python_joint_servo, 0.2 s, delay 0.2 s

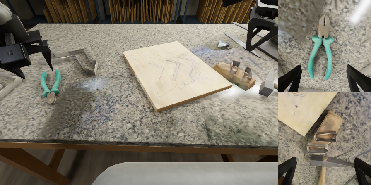R joints -125 48 -103 -85 42 50 -77, 445 -256 137, 1 0 -100, 86 -51 1, 89. L joints -104 76 -89 -84 2 -62 -78, 377 348 82, 1 0 -100, -51 86 -1, 69. Torso joints 560. Base. Camera 66 59 312, 70 1 -72, 0 -100 -1
right.servo_j([-2.179, 0.838, -1.792, -1.489, 0.739, 0.869, -1.344])
right.gripper.move(0.089)
left.servo_j([-1.807, 1.332, -1.557, -1.467, 0.039, -1.074, -1.354])
left.gripper.move(0.069)
torso.move(0.560)
base.move(0.000, 0.000, 0.000)

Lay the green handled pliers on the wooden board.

right.gripper.move(0.090)
left.servo_j([-1.779, 1.312, -1.533, -1.433, 0.018, -1.121, -1.342])
left.gripper.move(0.070)
